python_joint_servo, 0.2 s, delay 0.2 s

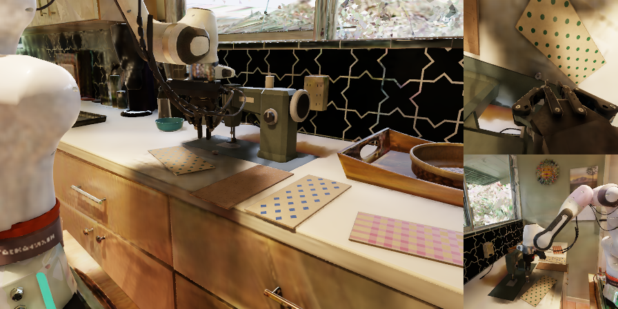R joints 25 6 -5 -130 7 144 -13, 526 205 58, 10 10 -99, -46 89 4, 25. Camera -74 -563 293, 65 70 -29, 73 -68 0
arm.servo_j([0.435, 0.105, -0.083, -2.265, 0.121, 2.519, -0.228])
arm.gripper.move(0.025)

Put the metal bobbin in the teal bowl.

arm.servo_j([0.441, 0.131, -0.117, -2.230, 0.037, 2.487, -0.011])
arm.gripper.move(0.037)
